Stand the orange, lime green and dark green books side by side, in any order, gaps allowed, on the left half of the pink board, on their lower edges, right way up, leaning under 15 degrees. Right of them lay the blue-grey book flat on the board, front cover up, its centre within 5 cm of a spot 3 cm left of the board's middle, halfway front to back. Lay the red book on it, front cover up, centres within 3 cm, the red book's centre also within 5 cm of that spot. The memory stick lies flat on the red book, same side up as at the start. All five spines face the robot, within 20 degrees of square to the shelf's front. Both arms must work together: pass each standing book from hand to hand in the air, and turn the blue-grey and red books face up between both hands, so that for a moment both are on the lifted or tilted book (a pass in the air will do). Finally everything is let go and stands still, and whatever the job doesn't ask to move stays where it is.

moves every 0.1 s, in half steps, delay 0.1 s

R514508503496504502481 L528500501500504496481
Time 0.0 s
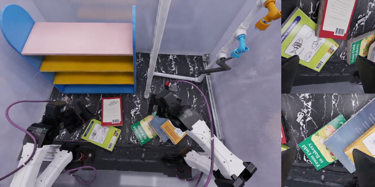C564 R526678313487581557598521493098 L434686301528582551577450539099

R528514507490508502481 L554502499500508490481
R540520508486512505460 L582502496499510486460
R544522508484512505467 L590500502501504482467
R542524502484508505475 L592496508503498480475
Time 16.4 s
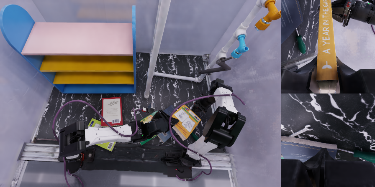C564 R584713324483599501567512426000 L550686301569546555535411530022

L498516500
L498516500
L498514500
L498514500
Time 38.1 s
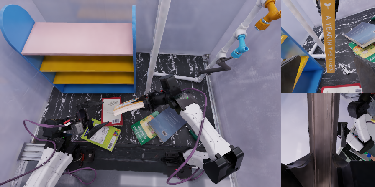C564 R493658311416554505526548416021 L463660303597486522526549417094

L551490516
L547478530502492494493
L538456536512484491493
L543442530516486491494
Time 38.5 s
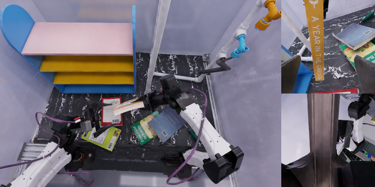C564 R493658312416554505526548416021 L471664303598489517520543412091

L539444526516490491500
L529448531514488491476
L521450527514488489476
L521448521514490489483
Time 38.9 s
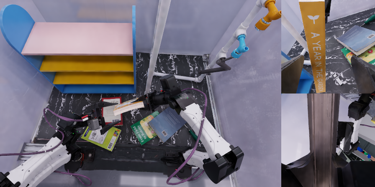C564 R493658312416554505526548416021 L478664305598490518521543412074

L519444517514492489500
L517442515514492489500
L515444515514494489500
L513448513514494489472
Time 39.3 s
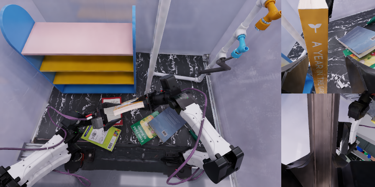C564 R493658312416554505526548416021 L481663306598490519522544413065

L513450511514494489472
L510448510514496489460
L508452502512500489461
L506456498510502492467
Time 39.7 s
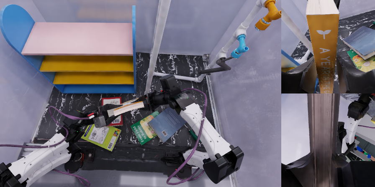C564 R493658311416554505526547416021 L482662309596489524526545415028

L507460488508506492477
L509464486506508494478
L509464486506508494478
L509464486506508494490
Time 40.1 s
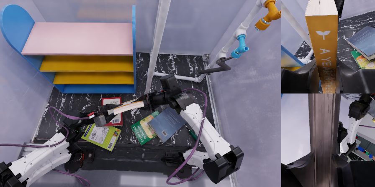C564 R493658312416554505525547415021 L482661310596488526528546416022

L509468486506508494490
R498504498 L507472486504510494490
R496508498 L507474486504508494490
R496510498 L505476486504510494490
